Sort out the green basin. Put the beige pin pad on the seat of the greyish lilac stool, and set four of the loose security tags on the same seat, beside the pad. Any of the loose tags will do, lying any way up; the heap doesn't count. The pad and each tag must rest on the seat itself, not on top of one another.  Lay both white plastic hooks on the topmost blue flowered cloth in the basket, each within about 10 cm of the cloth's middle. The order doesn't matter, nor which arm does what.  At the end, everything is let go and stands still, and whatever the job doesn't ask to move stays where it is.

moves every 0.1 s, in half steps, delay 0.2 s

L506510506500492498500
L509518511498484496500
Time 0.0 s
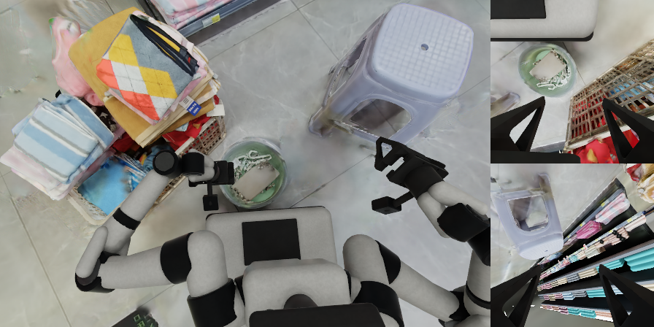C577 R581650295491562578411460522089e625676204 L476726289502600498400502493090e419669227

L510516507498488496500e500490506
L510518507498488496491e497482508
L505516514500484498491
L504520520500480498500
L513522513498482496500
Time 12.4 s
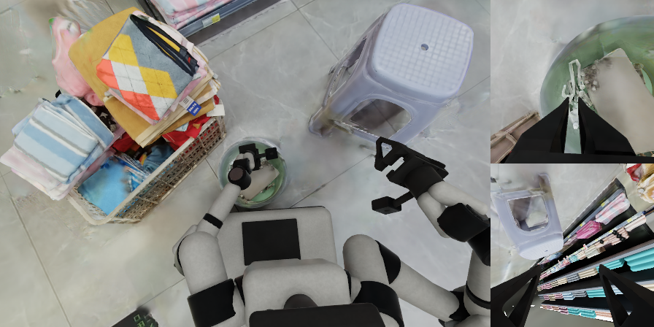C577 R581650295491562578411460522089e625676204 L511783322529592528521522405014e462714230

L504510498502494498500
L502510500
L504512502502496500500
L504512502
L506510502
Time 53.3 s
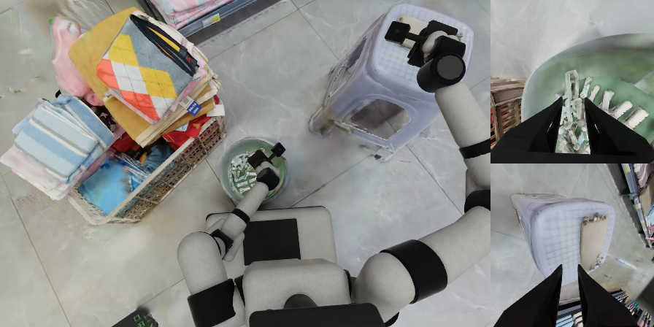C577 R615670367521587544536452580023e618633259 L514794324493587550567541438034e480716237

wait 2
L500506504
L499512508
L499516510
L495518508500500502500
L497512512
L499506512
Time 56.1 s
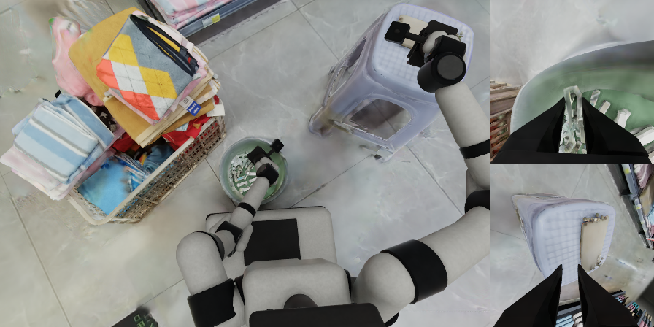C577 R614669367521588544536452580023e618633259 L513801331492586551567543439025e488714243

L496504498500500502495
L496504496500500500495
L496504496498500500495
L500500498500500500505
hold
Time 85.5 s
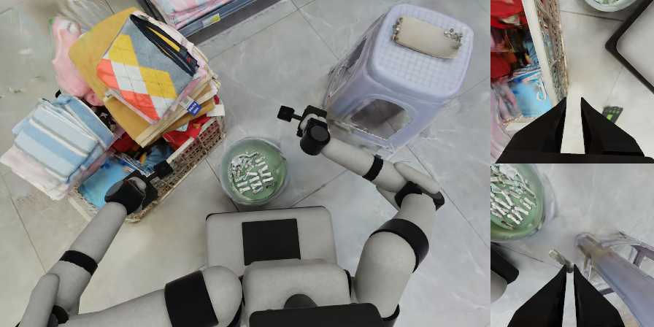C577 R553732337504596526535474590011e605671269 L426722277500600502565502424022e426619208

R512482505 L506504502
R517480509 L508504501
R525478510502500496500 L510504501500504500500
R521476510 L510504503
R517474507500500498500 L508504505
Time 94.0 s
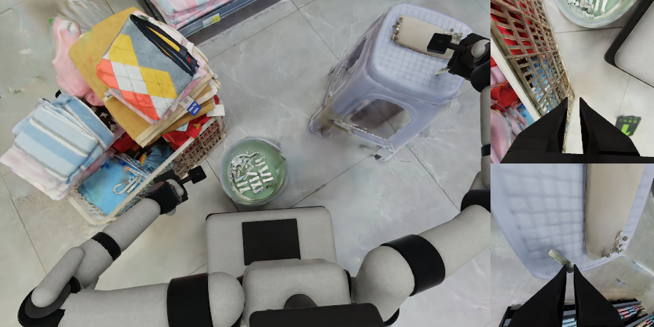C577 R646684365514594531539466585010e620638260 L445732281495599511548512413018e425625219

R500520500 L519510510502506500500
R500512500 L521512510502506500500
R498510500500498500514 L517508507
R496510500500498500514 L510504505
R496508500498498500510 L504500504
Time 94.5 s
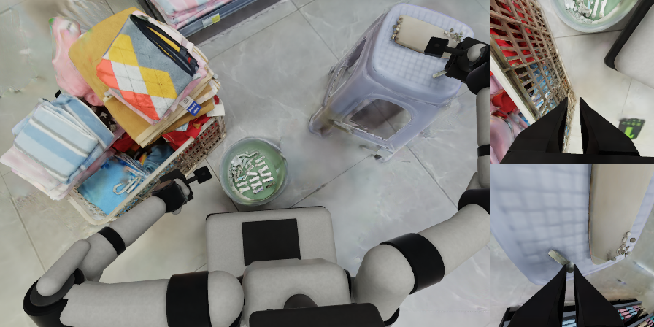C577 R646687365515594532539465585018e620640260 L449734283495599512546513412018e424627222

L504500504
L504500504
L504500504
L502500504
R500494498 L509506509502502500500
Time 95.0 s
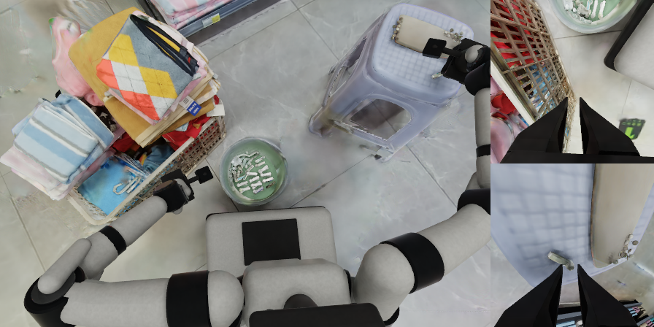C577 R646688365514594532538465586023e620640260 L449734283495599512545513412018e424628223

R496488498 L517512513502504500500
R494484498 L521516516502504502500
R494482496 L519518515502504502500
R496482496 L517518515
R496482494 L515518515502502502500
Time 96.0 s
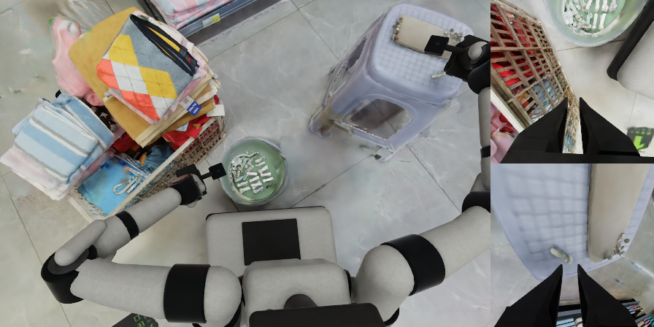C577 R644683364515594532537465586023e620637258 L459740289495599516539517410018e425635233

R485482489 L515518517504502502500
R483482489 L515516517
R489486491 L509514509502502500500
R487488491 L509514513
R481490487 L509516515502502502500
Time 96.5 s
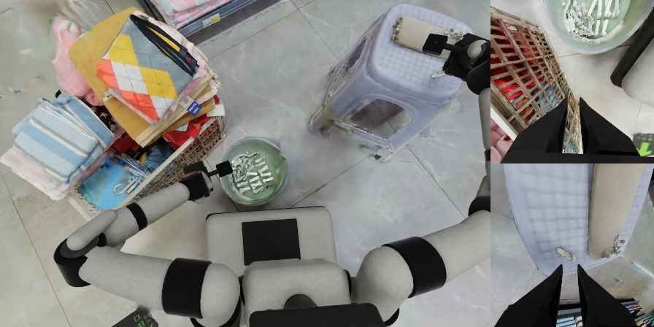C577 R640679362515594532537465586023e621634256 L463744293495598518537519409018e426641239

R477488486 L517518519
R477486488 L517518517502504502500
R479486486 L515518519
R477486486 L513518517504502502500
R483488489 L509514515
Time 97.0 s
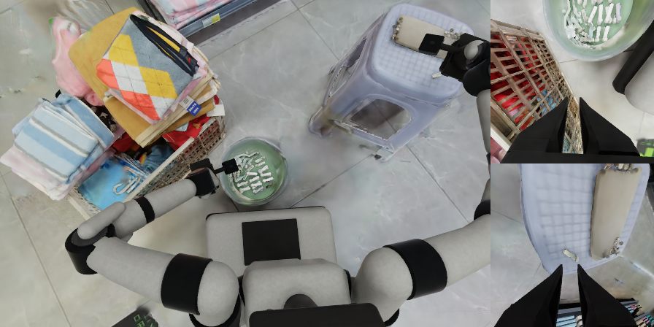C577 R635676360515594532537465586023e622632254 L468748296495598519534520408018e427645243

R483490489 L509516513502502502500
R479492484 L511518519502502502500
R475492484 L515518519504504502500
R475488486 L515520517
R477488486 L513520517
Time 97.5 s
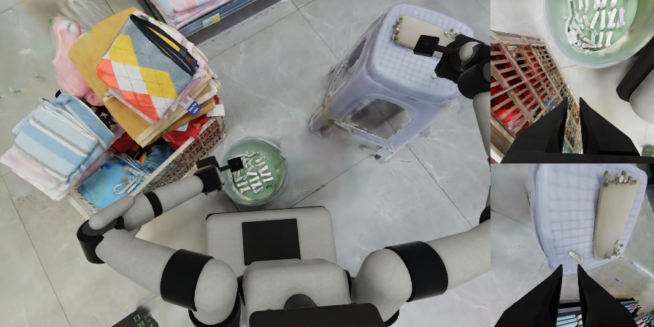C577 R630674358515594532537465586023e622630252 L472751300495597522532522408018e429650247

R475490486 L511520519502502502500
R481494487 L509514515
R479494486 L509516513502502502500
R477492486 L511518517504502502500
R473488486 L513522519
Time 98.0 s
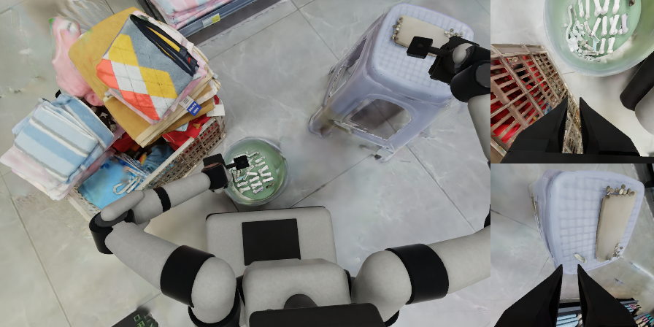C577 R625672355515594532538465586023e623628250 L476756303494597523530523408018e432655251

R475488486 L513522517
R475492484e505500492 L513522517502502502500
R475492484e504500494 L513520517
R483496489 L507514511
R487498489 L507516511502502500500
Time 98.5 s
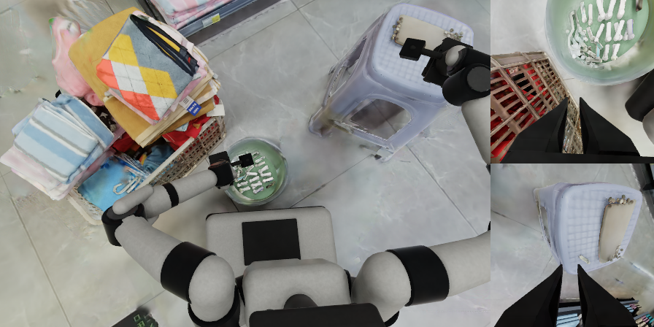C577 R618669352514593533537464586023e623627249 L480761307494597525528525408018e435660254

R481494487 L507522513
R475496484 L511524515
R477490484 L517522515
R477490484 L517522517502502500500
R477490484 L515524515
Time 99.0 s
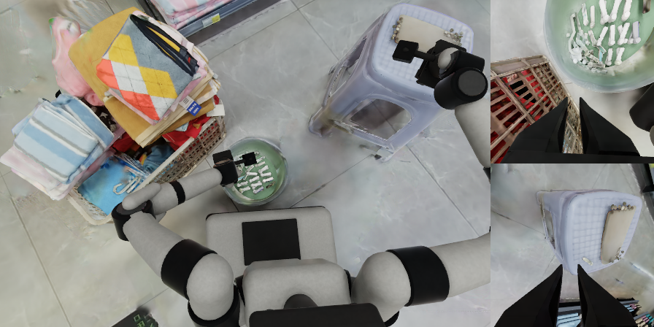C577 R614668350515593532537464586023e623626248 L482765310494596526528526408018e439665256

R479494486 L511520509
R481494487 L513520511
R479494486 L513524511
R475492484 L513526511
R473490486 L515526509500502500500
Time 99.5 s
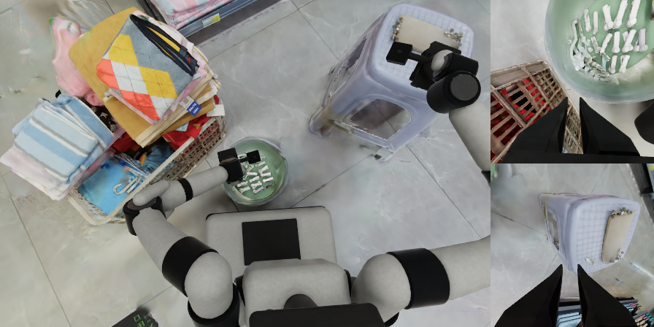C577 R609667347515594532538465586023e623625247 L485770314493596527527528408018e443669259

R473490486 L515526511
R475490486 L515528511
R481494490 L511520509
R481494490 L510518507
R479496488 L511522509
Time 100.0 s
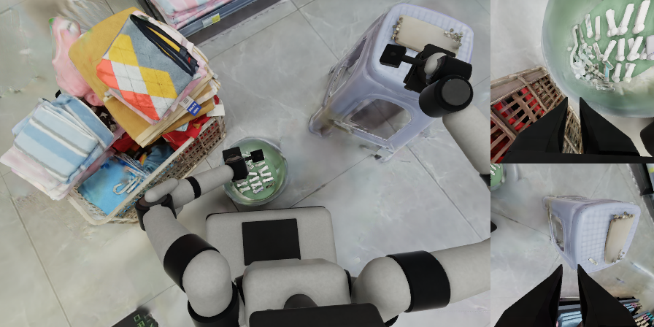C577 R604664344515594532538465585023e622623246 L489776316493596527526528408018e448675261

R475494488 L511528511
R477492490 L513528509
R477492490 L513526509
R479494490 L513522509
R479494490e492484497 L512522507
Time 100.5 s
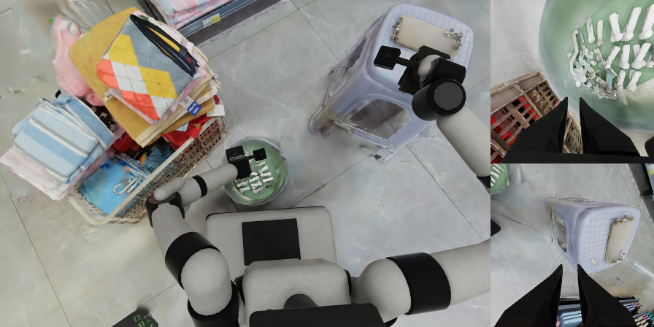C577 R600663342515594532538465585023e622622246 L492781319493596528526529408018e452678262

R486496493e492484497 L506514504
R490490499 L506514502
R494490500 L506516504
R490496497 L506518504
R490498497 L506516504
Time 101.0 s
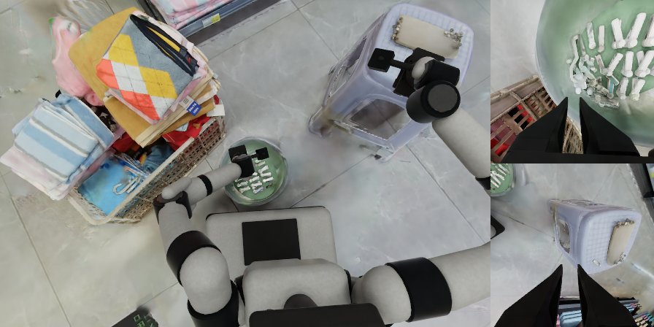C577 R597662340515594531538466586023e621620246 L494785321493596528526529408018e455681263

R490498495 L504512504
R490498495 L504512504
R490498495 L504512502
R490500495 L504512502
R490500495 L504512502
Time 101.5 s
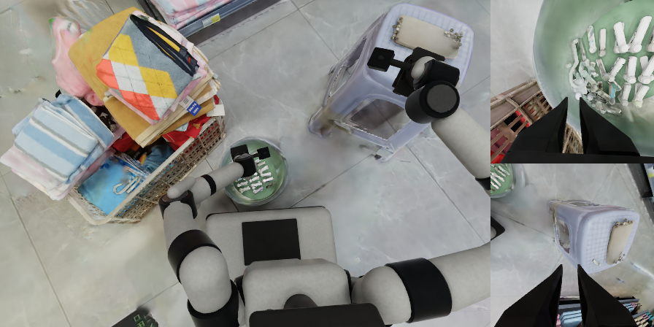C577 R596661340515594532538465586023e621620246 L495788322493596528526528408018e458683264

R490500495 L502510502
R490498497 L502510502
R490500497e492488497 L504512502
R490500495e492488497 L504512502
R494492500 L504512502
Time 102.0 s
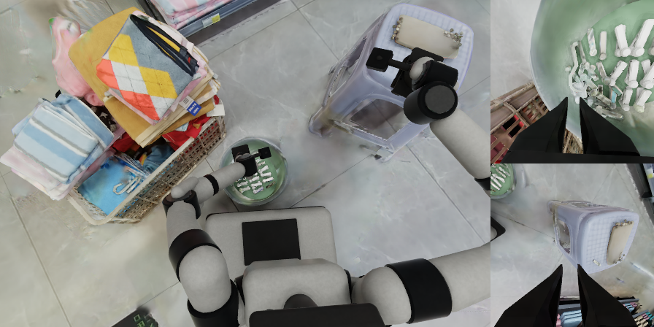C577 R595662339515594531538466586023e620620246 L496789323493596528526529408018e460684264

R492492499 L502510502
R492496497 L502510504
R494496498 L502508502
R494496500 L500506500
R494496500 L498504500
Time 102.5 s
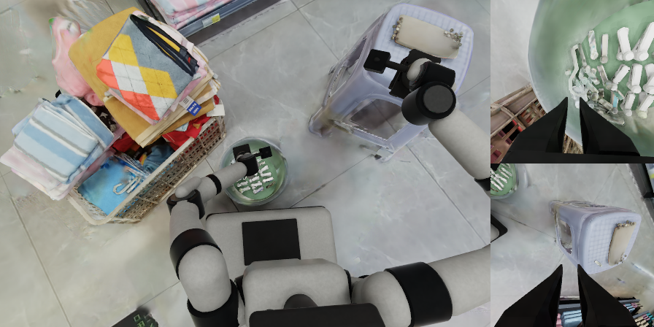C577 R594661339515594531538466586023e620618246 L497791324493596528526528408018e462685264

R496498500 L498504500
hold
hold
hold
hold
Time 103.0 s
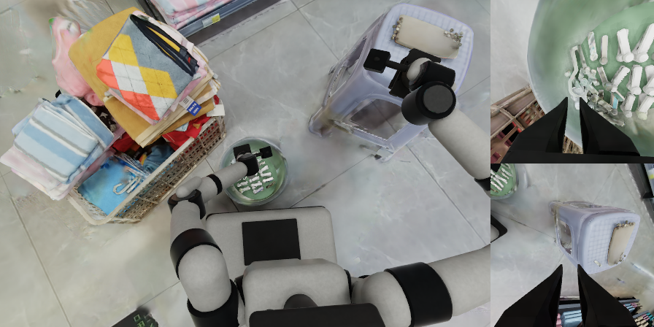C577 R594661339515594531538465586023e619618246 L497792323493596527526528408018e463686264

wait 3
L498510506500502500500
L497520512498502498500
L497524514
L501514508
L506514506498502498500
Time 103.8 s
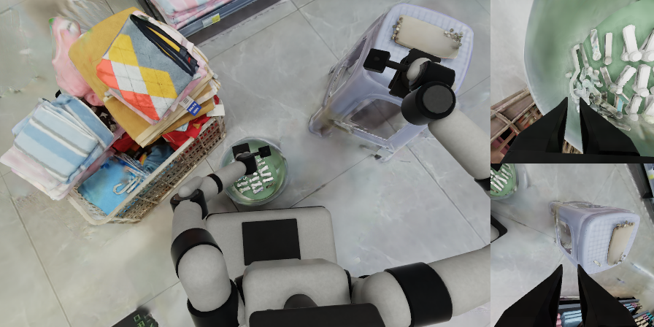C577 R594661339515594531538465586023e619618246 L496795326494596526526527407018e465687265

L503522510
L497524510
L502522504
L508522503
L506520504
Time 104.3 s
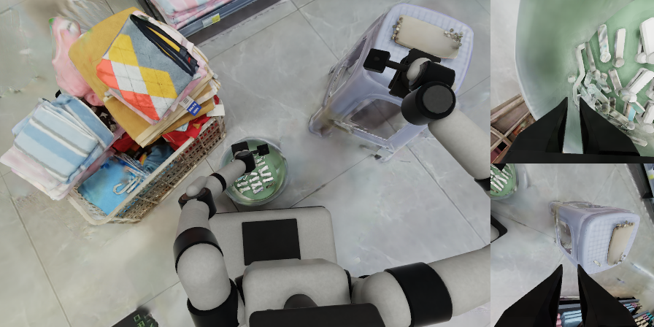C577 R594661339515594531538465586023e619618246 L496800328495596526525526407018e470689266

L504516500
L504510500
L504504500498500498495
L502500500498500500495
L500498502500500500493
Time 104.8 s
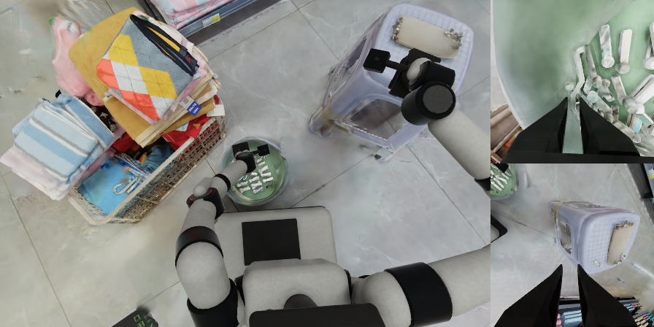C577 R594661339515594531538465586023e619618246 L496803329495597525525526407015e474690266

L500498502500500500494
L498498502500500500495
L498498502500500500495
L498500500500500500495
L500500500500500500495
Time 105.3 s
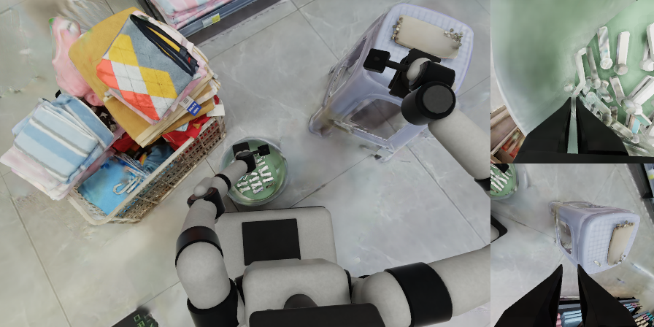C577 R594661339515594531538465586023e619618246 L497803328496597525525525407007e474690266

L506494498500500500505
L510490499
L508480499
L498472500
L490472503
L490472501
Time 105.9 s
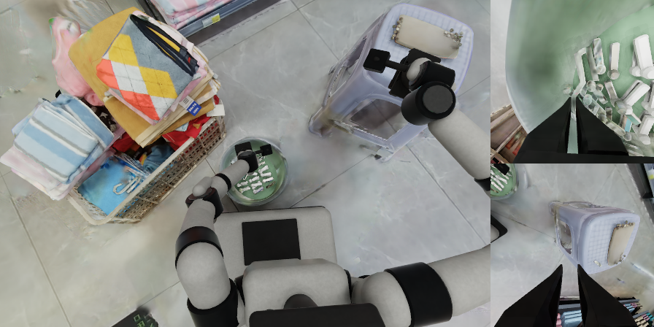C577 R594661339515594531538465586023e619618246 L500800328497597524526524406007e472689266

L494470498
L496470498
L492474499
L492476495
L495474492
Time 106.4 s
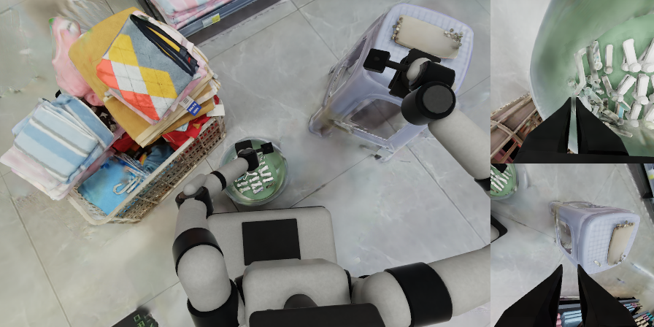C577 R594661339515594531538465586023e619618246 L499793328497597524526524406007e467686266

L496472494
L496470496
L494470494
L497472492
L497472492
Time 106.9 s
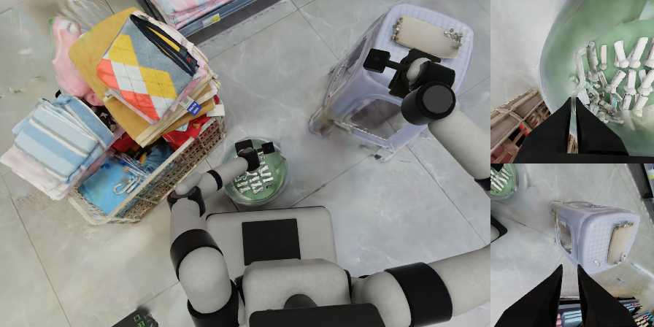C577 R594661339515594531538465586023e619618246 L500786326497597524526524406007e462682266

L497472492
L497472492
L494480496
L492492497
L492500497
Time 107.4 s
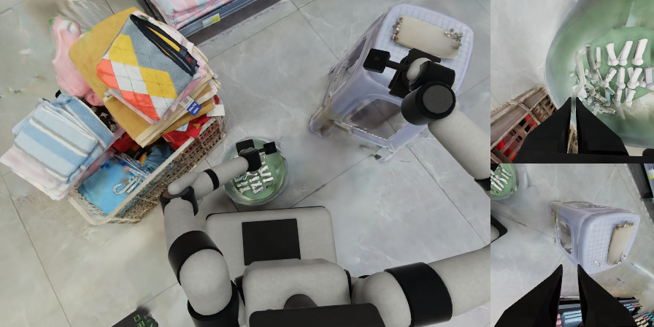C577 R594661339515594531538465586023e619618246 L501780324497597525526525407007e459680266

L494502496
L494500498
L496500498
hold
hold
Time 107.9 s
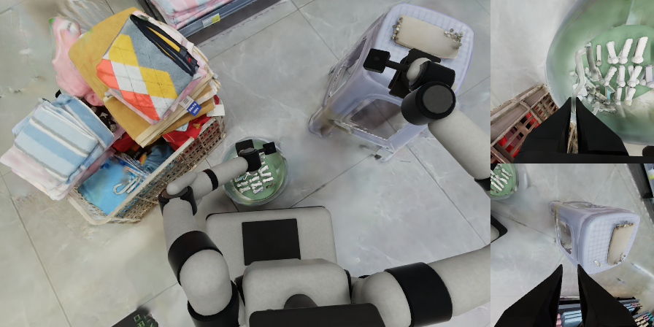C577 R594661339515594531538465586023e619618246 L500780324496597525526525407007e458679266

hold
L494490496
L488480493
L484474495
L482474495
L485478493
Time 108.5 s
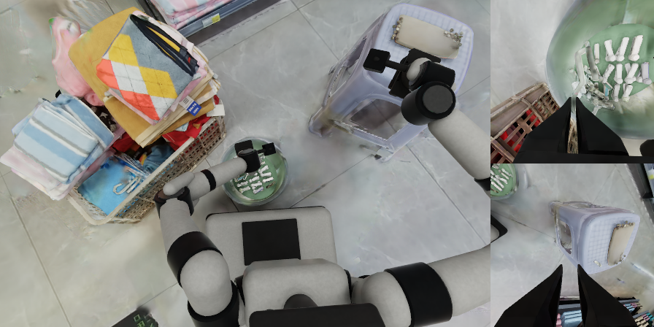C577 R594661339515594531538465586023e619618246 L499776322496597525526525407007e455677265

L485478493
L483476493
L483476493
L481476492
L481476492
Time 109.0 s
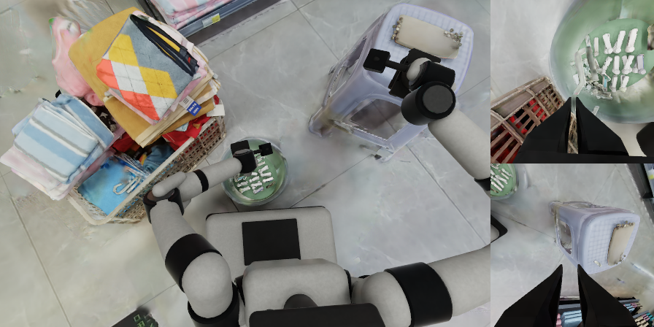C577 R594661339515594531538465586023e619618246 L496770320496597525526525407007e450672264

L483476493
L483476493
L485478491
L483478493
L481478490
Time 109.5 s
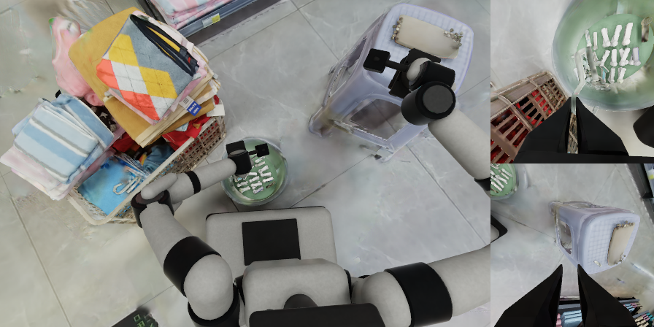C577 R594661339515594531538465586023e619618246 L492765318496597525526525407007e445667262

L481478490
L481480489
L481478490498498500500
L481478489
L481478489
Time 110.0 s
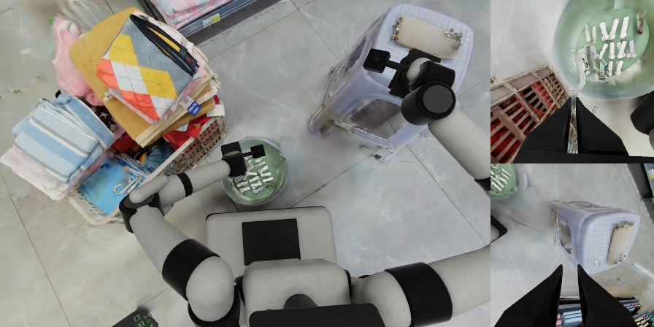C577 R594661339514594531538465586023e619618246 L488759315496597525526525407007e441663260

L481480487
L481480487
L479480486498498500500
L481482485
L479484484
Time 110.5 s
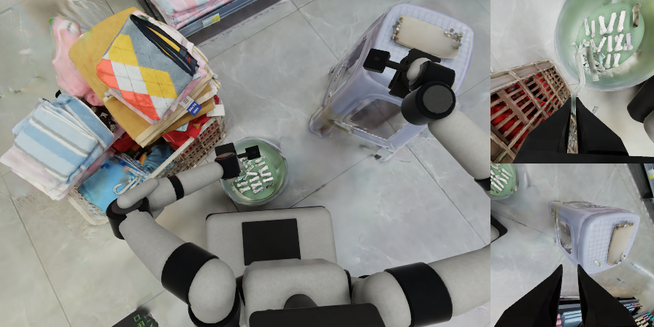C577 R594661339515594531538465586023e619618246 L484753312496597524527524407007e437657256

L481484485498498500500
L483482487
L483480487
L481482485498498500500
L481484483
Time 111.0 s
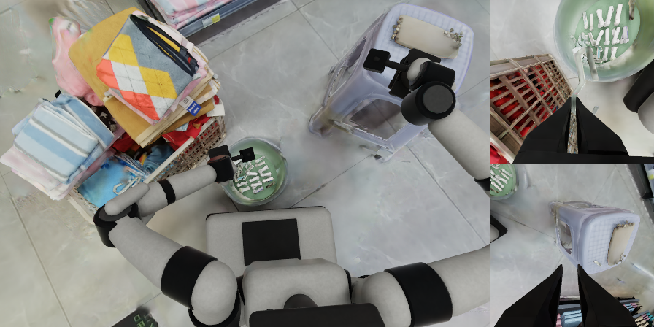C577 R594661339515594531538465586023e619618246 L479749308495597524528524407007e433652253

L481484483496498498500
L481486483
L481486485498498500500
L483486483496498500500
L483484481
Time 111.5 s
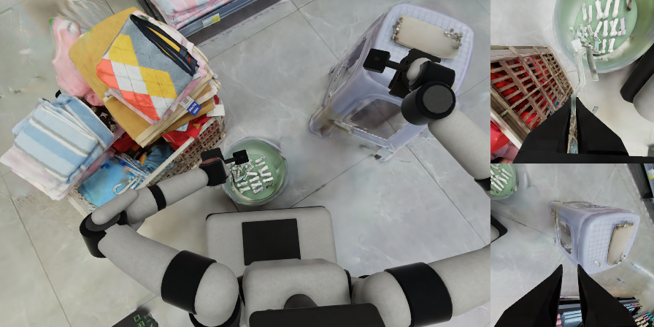C577 R594661339515594531538465586023e619618246 L474745304495597522529523407007e430647248

L479484482
L483486483498498498500
L483486483496498498500
L483486483
L481488481496498498500
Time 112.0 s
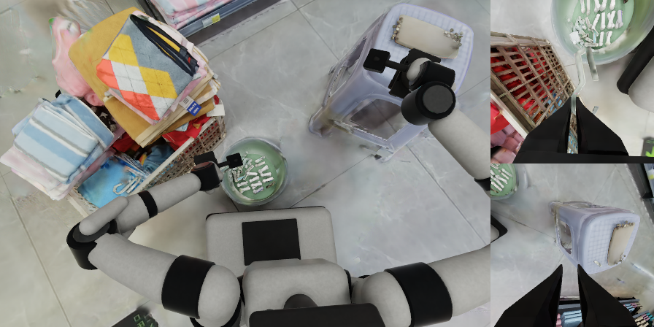C577 R594661339514594531538465586023e619618246 L469741300494598520531521407007e428641243

L481488483
L481488483498498498500
L483486483
L481486483496498498500
L481486483
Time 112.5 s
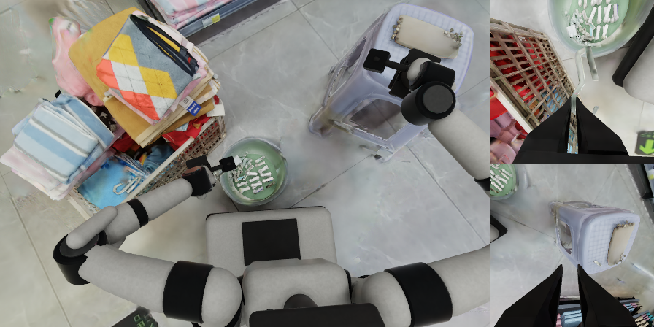C577 R594661339514594531538465586023e619618246 L464738295495598518533519408007e426636237

L481486485498498500500
L481488483
L481488483498498498500
L479486482
L481486485498498500500
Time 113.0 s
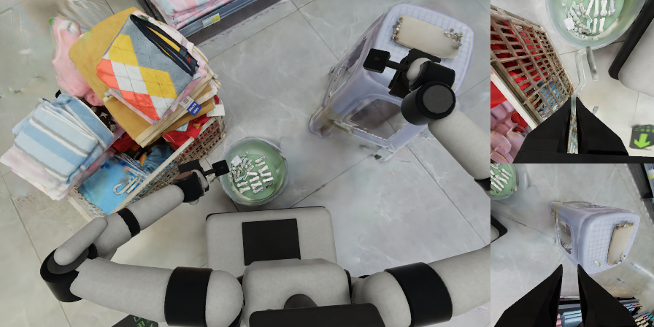C577 R594661339514594531538465586023e619618246 L459735290495599516536517408007e425631231

L483486485
L481486483496500500500
L479486482
L479486486498498498500
L481488487
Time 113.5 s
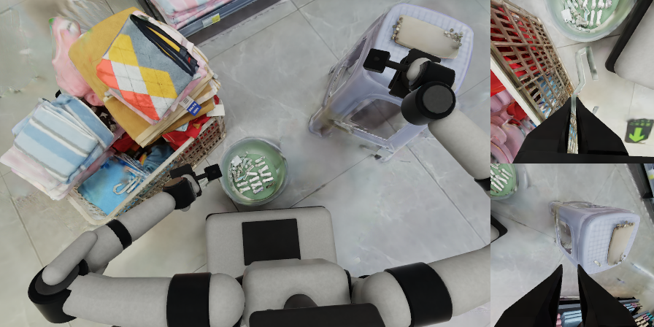C577 R594661339514594531538465586023e619618246 L454731286494599514537515408007e425627224

L479488484498498500500
L479488484498498500500
L481488487
L479488486498498498500
L479488484
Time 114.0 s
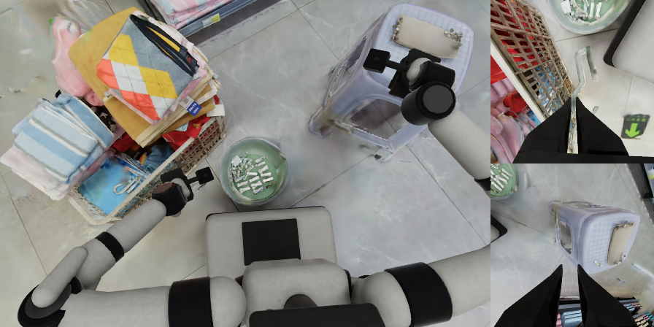C577 R594661339514594531538465586023e619618246 L448728282495599513540514409007e425623217

L477488484496498500500
L477490484
L477490488498498498500
L475490488
L471490488498496500500
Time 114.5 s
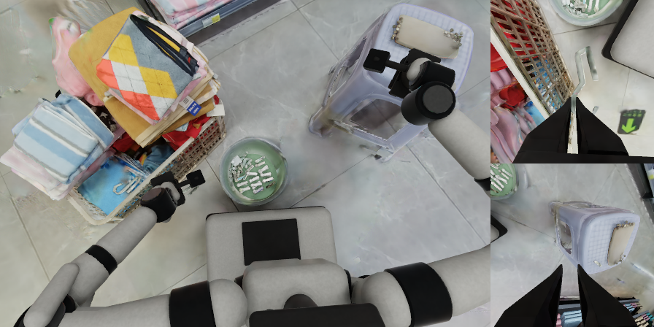C577 R594661339514594531538465586023e619618246 L443726278496599511542512410007e426620211

L471492488
L471492488496496500500
L469492486
L469492488498498500500
L467492489498496500500
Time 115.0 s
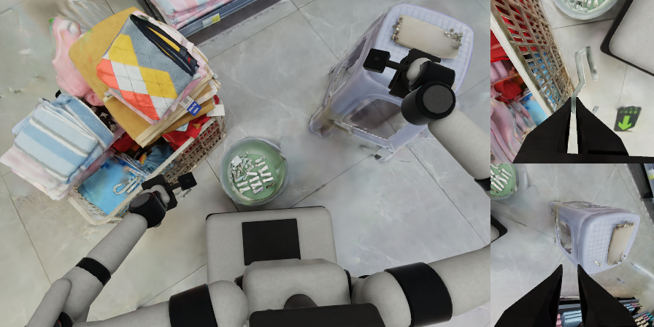C577 R594661339514594531538465586023e619618246 L438723275496600509545510411007e428618205

L465494489496494500500
L467494491
L466494493498496498500
L466492493498496500500
L464492495498496500500
